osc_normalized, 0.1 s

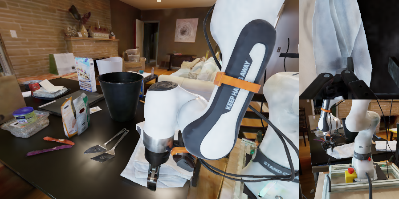R 309 240 38, 0 0 -100, -40 91 0, 51. Camera 156 500 480, 53 -74 -41, -80 -60 4

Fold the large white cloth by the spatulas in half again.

[-0.001, -0.001, -0.017, 0.000, 0.000, 0.000, -0.14]
